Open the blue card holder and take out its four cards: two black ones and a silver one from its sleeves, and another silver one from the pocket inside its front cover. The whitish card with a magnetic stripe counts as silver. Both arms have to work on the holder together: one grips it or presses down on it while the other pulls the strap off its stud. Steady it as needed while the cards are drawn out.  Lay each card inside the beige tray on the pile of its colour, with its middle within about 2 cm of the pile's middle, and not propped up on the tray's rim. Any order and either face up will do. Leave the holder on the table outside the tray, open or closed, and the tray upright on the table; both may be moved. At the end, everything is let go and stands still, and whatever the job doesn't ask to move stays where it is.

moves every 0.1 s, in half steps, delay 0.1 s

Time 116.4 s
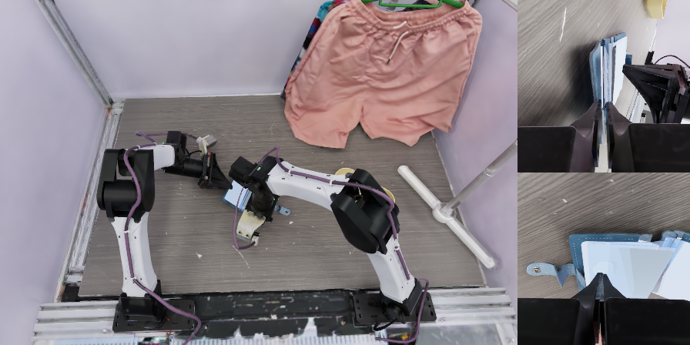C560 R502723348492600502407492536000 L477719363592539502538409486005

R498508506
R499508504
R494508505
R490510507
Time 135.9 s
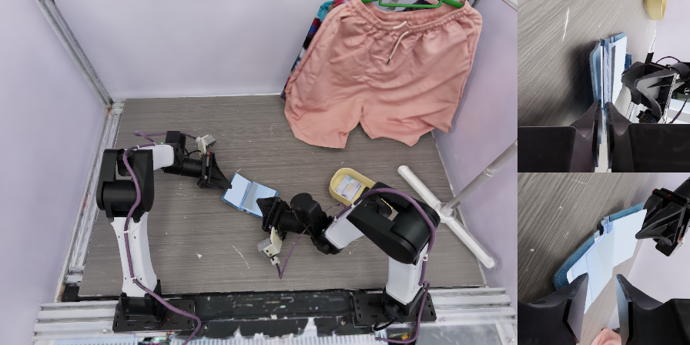C560 R497719346416544531459410516031 L477718363592539502539409487005

R496474502504502505500
R497474500504502505500
R496474502504502505500
R496476502504502505500
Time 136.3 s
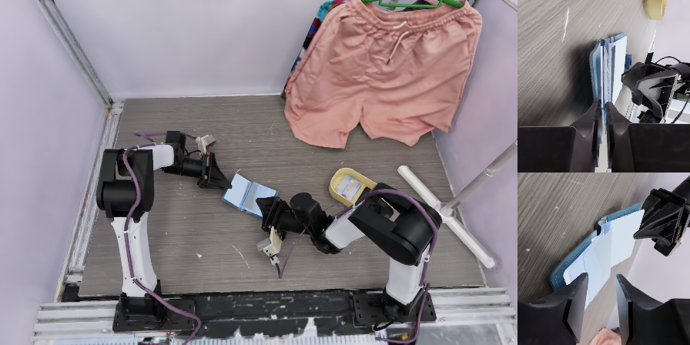C560 R497718346416544531459410516031 L477718363592539502539409487005

R499484502
R500494500
hold
hold
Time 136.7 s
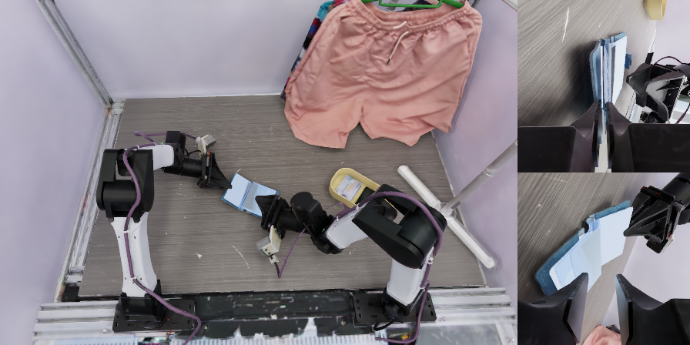C560 R496715346415542533461409515031 L477718363592539502539409487005

R514504495
R525506489
R537510483
R544510480
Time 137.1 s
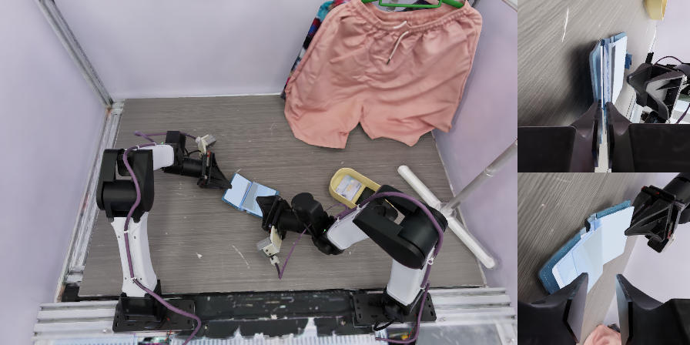C560 R497716345416542533461409516031 L477718363592539502539409487005

R532512486
R519512494
R507514498502496504500
R504524495502494501500
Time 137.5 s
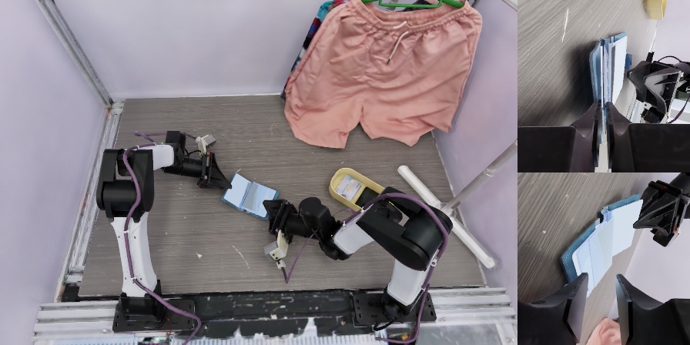C560 R501716344416542534461409516031 L477719363592539502539409486005

R502530494
R499530494497496498500
R494522498
R492518501
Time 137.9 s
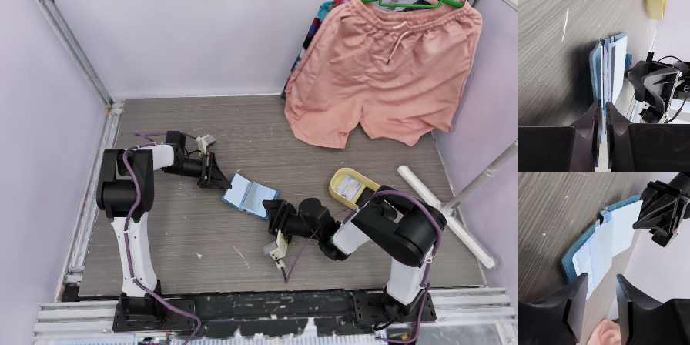C560 R501717344415541534462409515031 L477719363592539502539409486005

R489518505
R485514507
R484514505
R483516503
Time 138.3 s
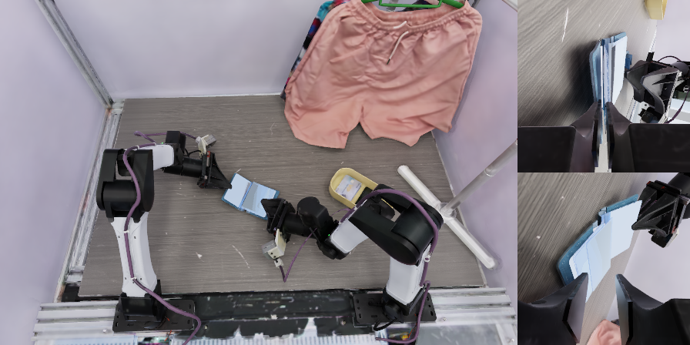C560 R500717345415540534463408515031 L477719363592539502539409486005

R488520499
R495526496496498495500
R502528497495498494500
R502528497495498494500
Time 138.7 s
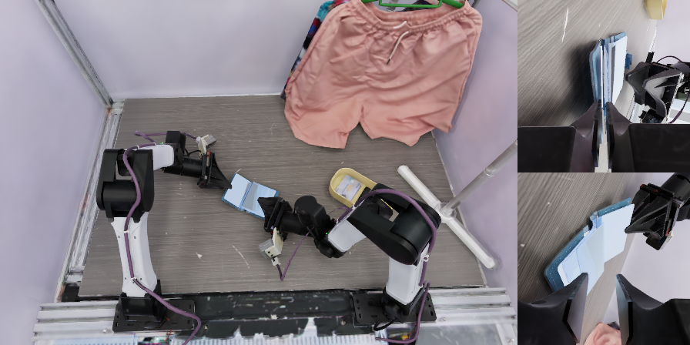C560 R498716345414539534464408513031 L477719363592539502539409486005

R501526498496498495500
R501526498496498495500
R501522498
R501512498
hold
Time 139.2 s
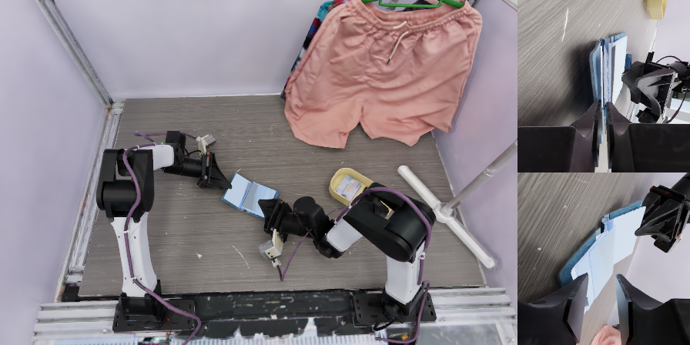C560 R498719345415541533462409515031 L477719363592539502539409486005

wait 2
R497502500
R493502502
R490502503
R491502506
R492502504
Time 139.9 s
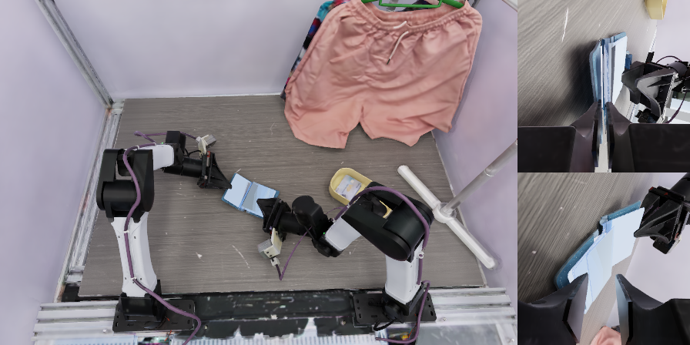C560 R497719346415541533462409515031 L477719363592539502539409486005

R488502506
R488500506
R491500506
R491500506
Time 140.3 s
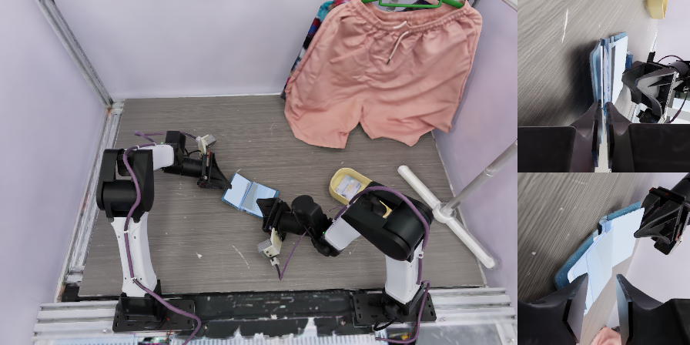C560 R497719346415541533461409515031 L476719363592539502539409485005

R491500506
R491500506
R491498506
R491500506
R491500506
R491500506
R491500506
R491498506
R491500506
R491498506
R491496506
R491492506
R491488506
R491484506
R491482506
R489478505
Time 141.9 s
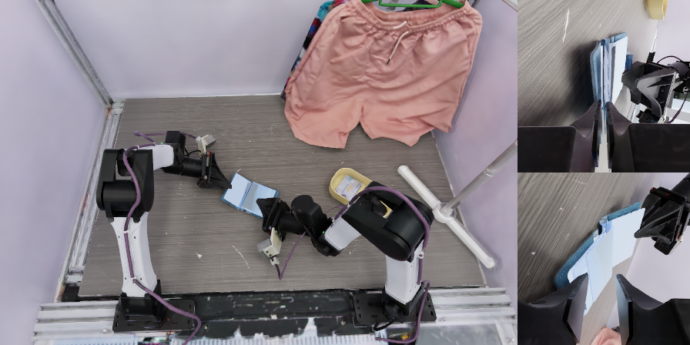C560 R497719346415542533461409515031 L476719363592539502539409486005

R489474505
R489468505
R489464505
R489460505
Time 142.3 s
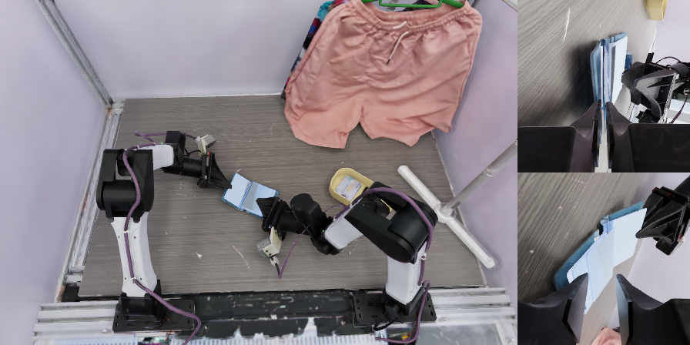C560 R497719346416544532459410517031 L476719363592539502539409487005

R489456505504500505500
R489452505505500506500
R489454505507500508500
R492462501505500506500
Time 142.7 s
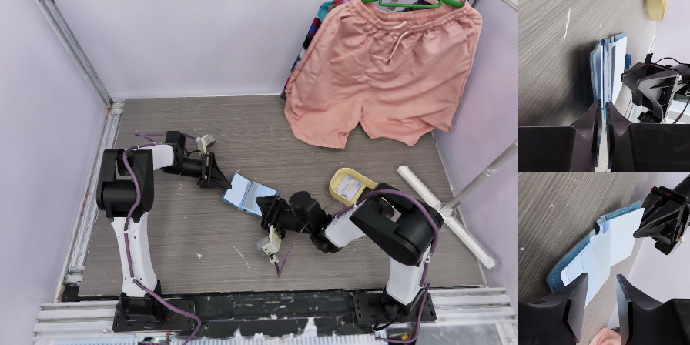C560 R497718346416545532459411517031 L476718363592539502539409488005

R496472499504500505500
R496474499
R494472501504500505500
R494472501504500505500
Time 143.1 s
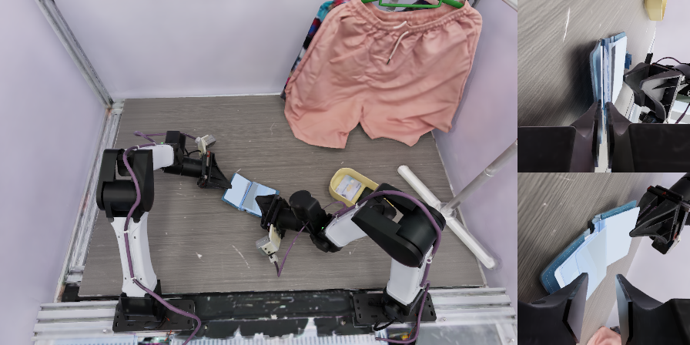C560 R496717347416544532459410517031 L476718363592539502539409488005

R494474501504500505500
R496482499
R497494498
hold
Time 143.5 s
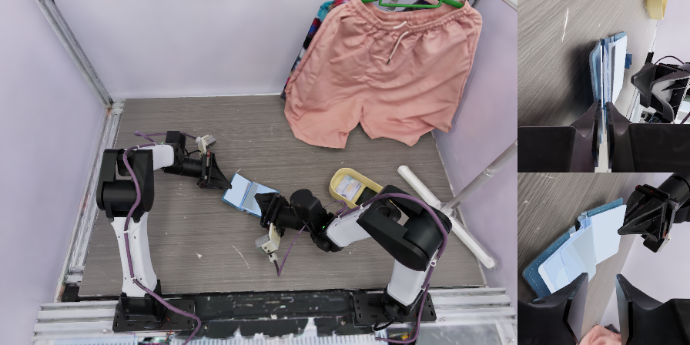C560 R496713347415542533461409515031 L477718363592539502539409486005

hold
L498500503
L498500503
R516508495 L498500503
R531514488 L498500503
R532514486 L498500503
R539516484
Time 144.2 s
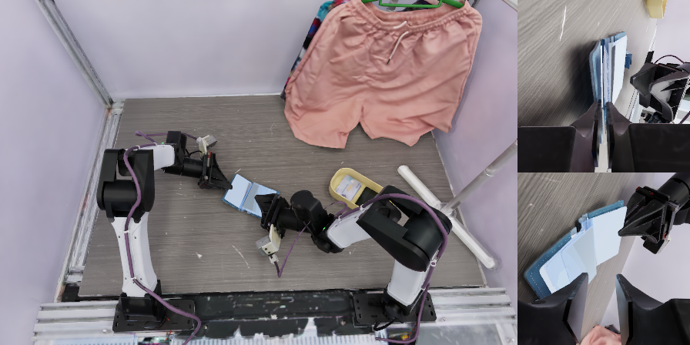C560 R497714345415542532461409515031 L477718363592539501539409486005

R534506488
R535504489
R529502491
R519504494
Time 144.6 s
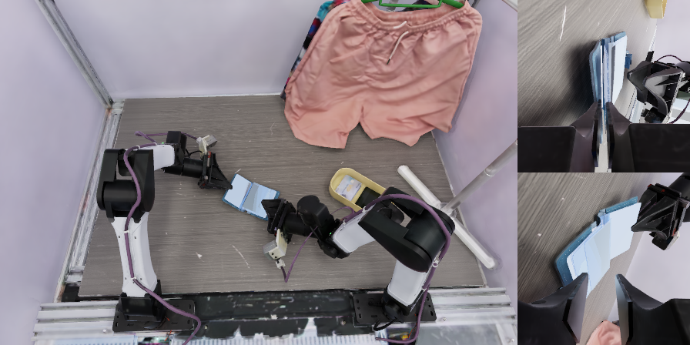C560 R501716343416543533460410517031 L477718363592539501539409486005

R511508495
R508512496
R509522494
R512534494
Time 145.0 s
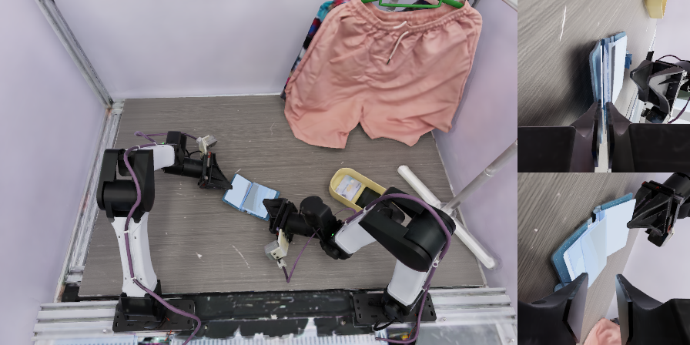C560 R501715344415540534463408515031 L477719363592539501538409486005

R513542492
R513536492
R513526492
R513520492
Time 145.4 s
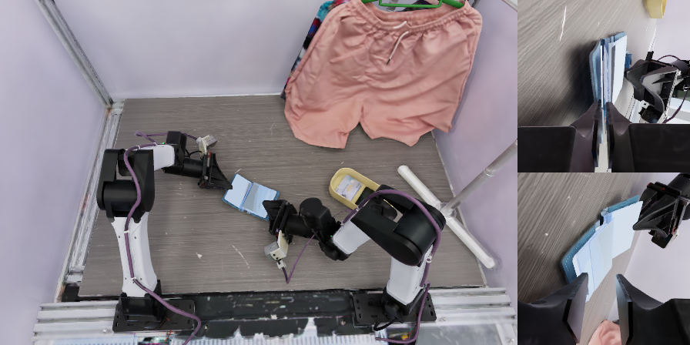C560 R501718344415540533462409515031 L477719363592539501538409487005

R513520492
R513520492
R514522491
R513522492
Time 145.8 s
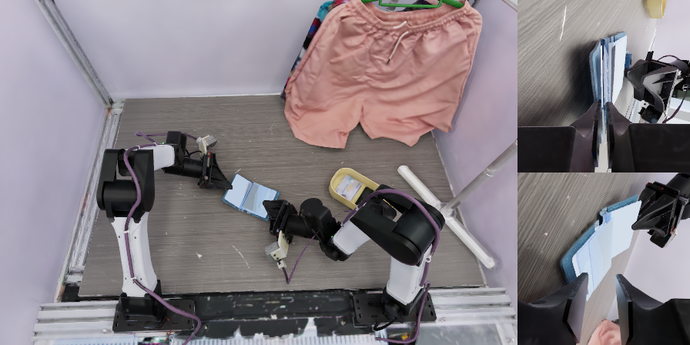C560 R502718343415540533463408515031 L477719363592539501538409487005

R508514496
R501504498
hold
hold
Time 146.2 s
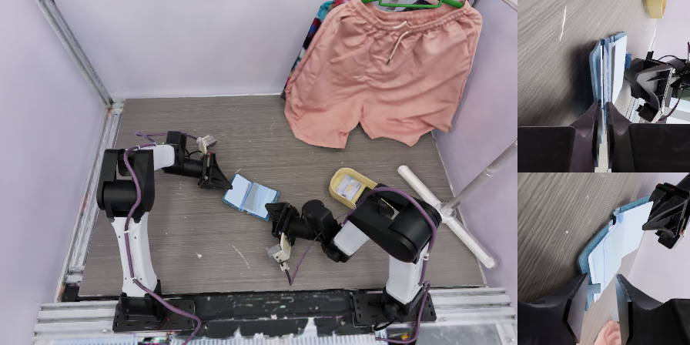C560 R503720343415542532461409516031 L477719363592539502538409487005

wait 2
R495498504
R489498505
R485498507
R483498510
R479498512
R477500511
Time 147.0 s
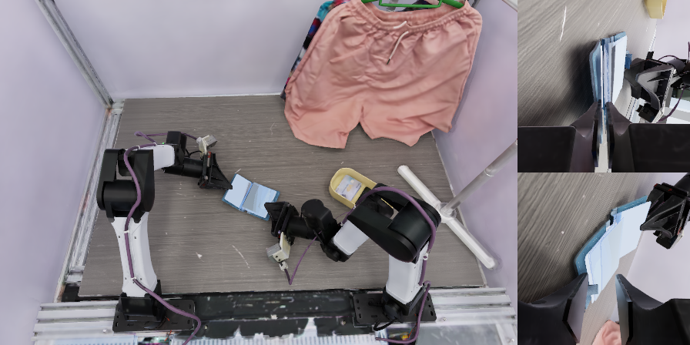C560 R502720343415541533462409515031 L477719363592539502538409486005

R482502507
R484502505
R489504505
R492506504
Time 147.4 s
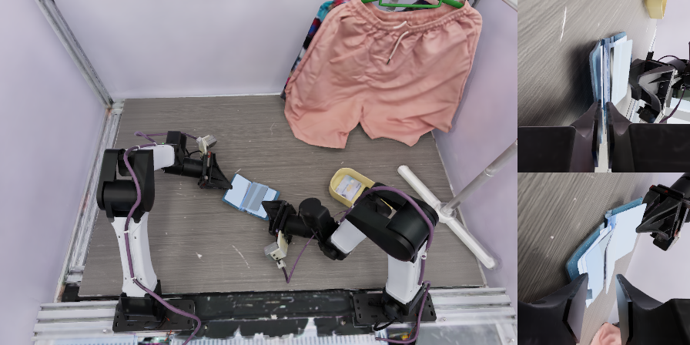C560 R501719344414540532462408514031 L477719363592539502538409486005

R494506505
R495506504
R496506502
R499506502
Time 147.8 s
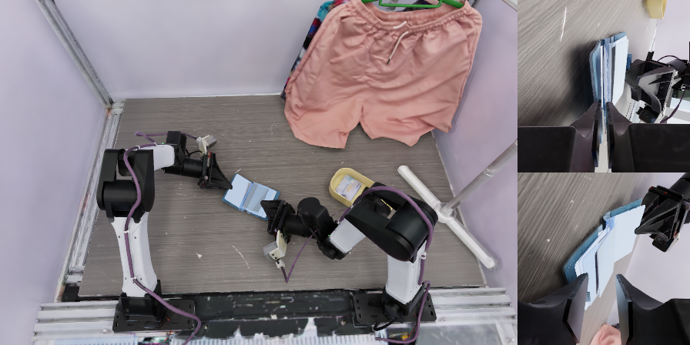C560 R500719344414540532462408514031 L477719363592539502538409486005

R502506501
R502506501
R503506500
R503506500
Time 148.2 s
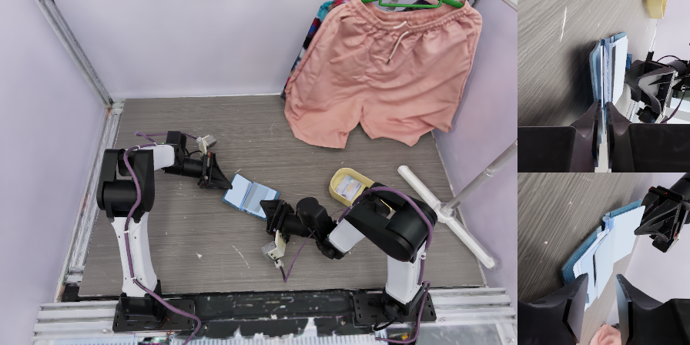C560 R499719344415541533462409514031 L477719363592539502538409486005

R503506500
R503506500
R504506498
R503506500
R504502498
R504498498
R504494498
R504490498
R511492495
R518494493
R520494493
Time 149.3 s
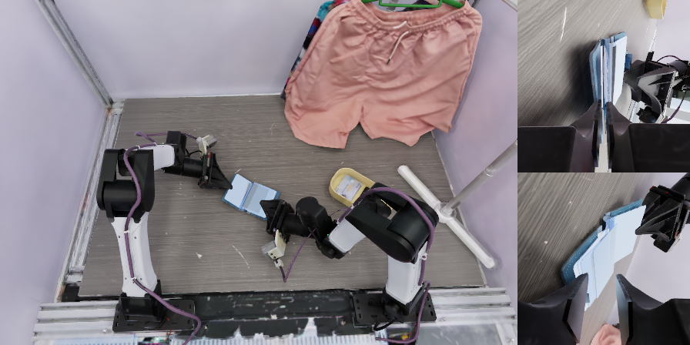C560 R500719344415541533461409515031 L477719363592539502538409486005

R518498493
R513502492
R512506494
R512510494
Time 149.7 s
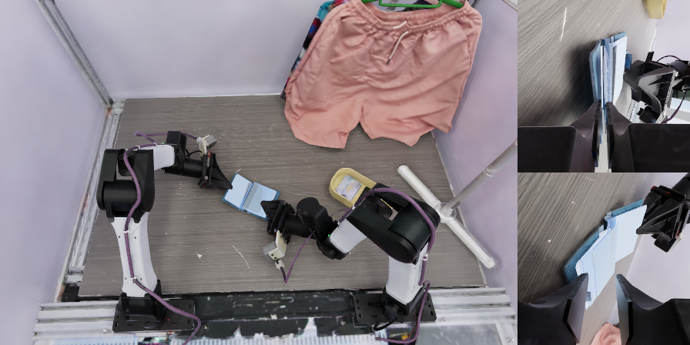C560 R500719344415542533461409515031 L477719363592539502538409486005

R512510494
R512510494
R512510494
R513510492
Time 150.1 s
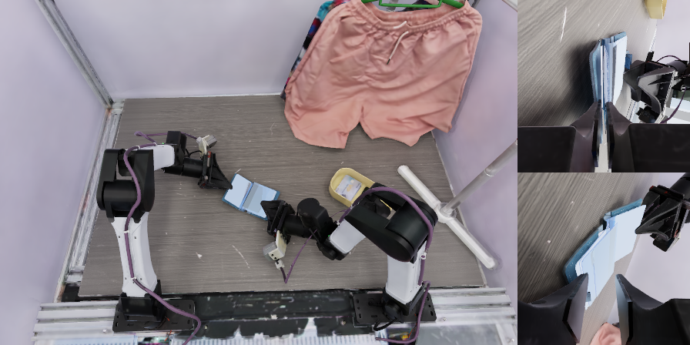C560 R500719344415540533462409514031 L477719363592539502539409486005

R513510492
R512510494
R508510496
R504510495
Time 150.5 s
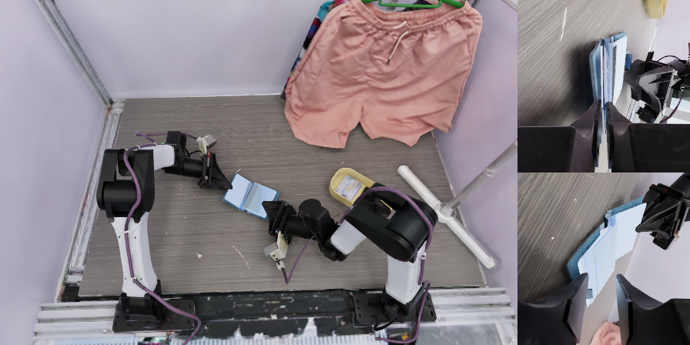C560 R501719344415540533463408514031 L477719363592539502539409486005

R504510495
R504508495
R504508495
R502508497
R501508496
R501508496
R502508497
R502508497
R502506497
R500504497
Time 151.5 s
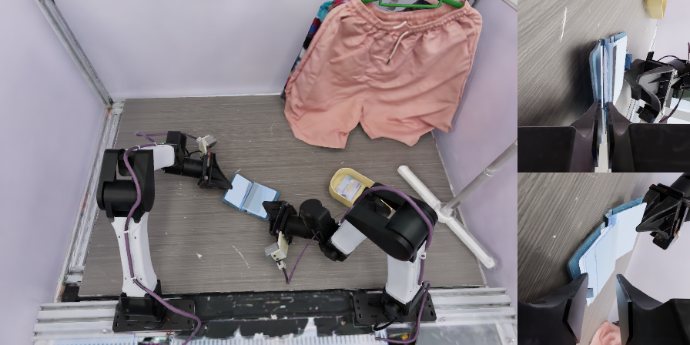C560 R501719344414540533463408514030 L477719363592539502539409486005

R500504497
R500504497
R501504498
R501504498
R501504498
R501504498
R501504498
R501504498
R501504498
R499504502
R494504501
R490504503
R488504506
R487504508
R483504510
R485504507
R486504505
R490504503
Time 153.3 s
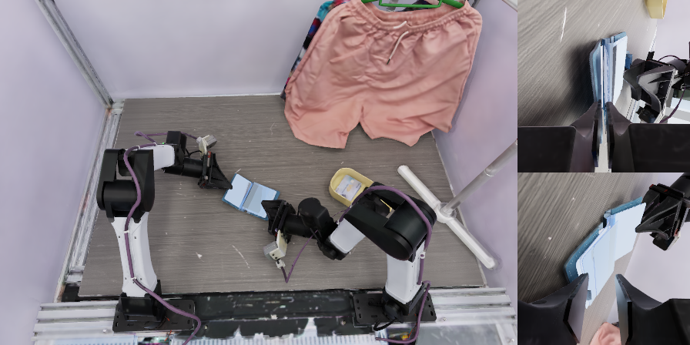C560 R500719345414540533462408514030 L477719363592539502539409486005

R490504503
R490504503
R490504503
R492504501
R494504501
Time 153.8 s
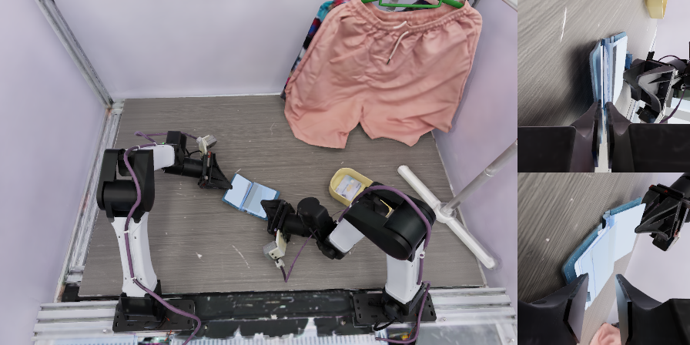C560 R500719345414540533462408514030 L477719363592539502539409486005

R494504501
R494504501
R496504499
R496504499
R497504500
R497504500
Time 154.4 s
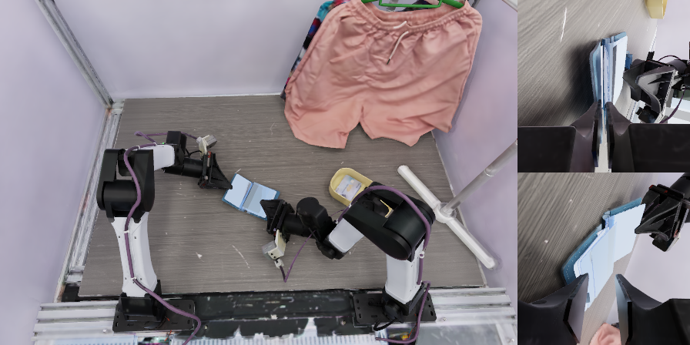C560 R500719345415540533462408514030 L477719363592539502539409486005

R497504500
R498504499
R498504499
R498504499
R498504499
R498504499
R500498497
R501492498
R502488497497500498500
R504482495
R510484493498500496500
R517484490
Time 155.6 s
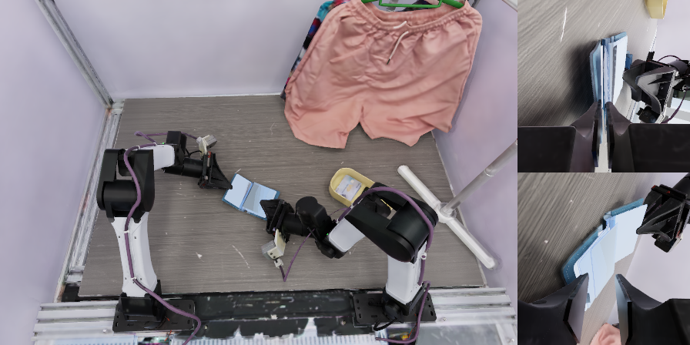C560 R499719345415542533461409515030 L477719363592539502539409486005

R521484491501500498500
R524484491
R520484493
R517490497
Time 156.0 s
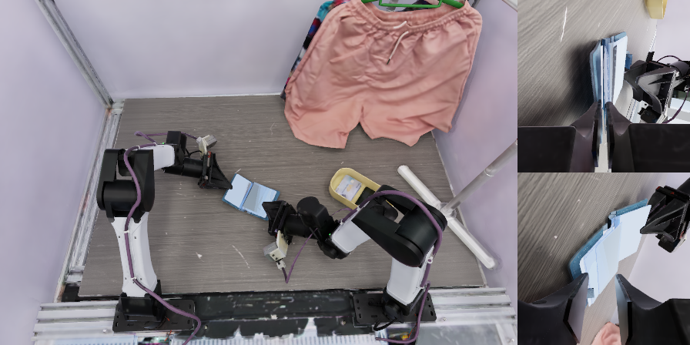C560 R502720343417546531458411517030 L477719363592539502539409486005

R509490502506500505500
R505492504507500508500
R505498504507500508500
R504496505505500506500
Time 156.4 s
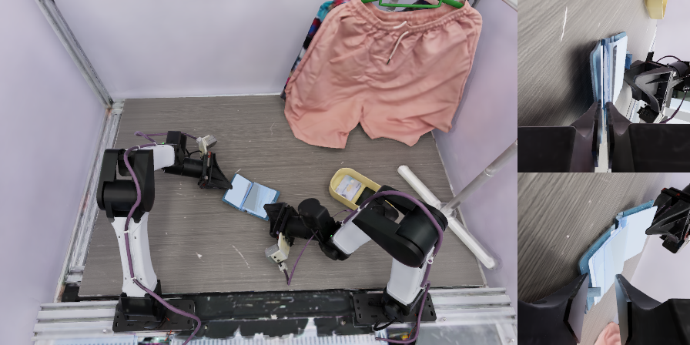C560 R502721342417546531457411517030 L477719363592539502539409487005

R506496505
R509498502
R507496500
R507496500
R507496500
R507498500
